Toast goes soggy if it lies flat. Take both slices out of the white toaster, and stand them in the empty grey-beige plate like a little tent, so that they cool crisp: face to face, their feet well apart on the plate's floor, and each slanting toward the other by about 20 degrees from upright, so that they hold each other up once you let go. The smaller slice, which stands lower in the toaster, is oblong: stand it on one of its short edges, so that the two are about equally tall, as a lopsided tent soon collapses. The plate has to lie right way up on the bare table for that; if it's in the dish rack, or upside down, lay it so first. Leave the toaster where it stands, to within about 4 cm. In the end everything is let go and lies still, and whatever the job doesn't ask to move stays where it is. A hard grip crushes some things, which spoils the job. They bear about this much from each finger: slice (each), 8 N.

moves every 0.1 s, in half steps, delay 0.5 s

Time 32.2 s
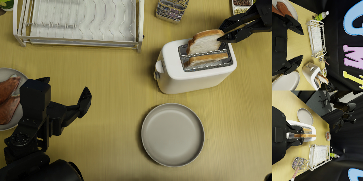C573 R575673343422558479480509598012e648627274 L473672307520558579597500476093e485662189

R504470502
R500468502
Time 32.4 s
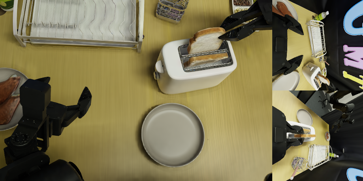C573 R575670343422558479480509598012e649626274 L473672307520558579597500476093e485662189

R502478502
R502488502
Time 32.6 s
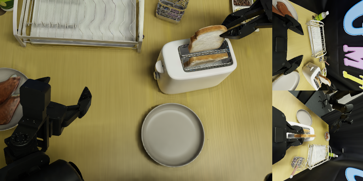C573 R575667343421558479480509598012e650624275 L473672307520558579597500476093e485662189

R502494500
R502496500
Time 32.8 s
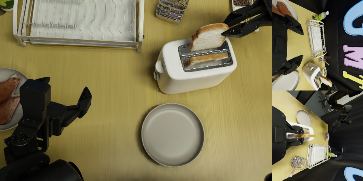C573 R575664343421558479480509598012e651622275 L473672307520558579597500476093e485662189

R502496502
R502496502
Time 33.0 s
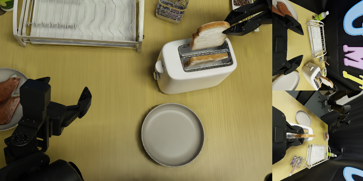C573 R575662343422558479480508598012e651621275 L473672307520558579597500476093e485662189

R502496502
hold
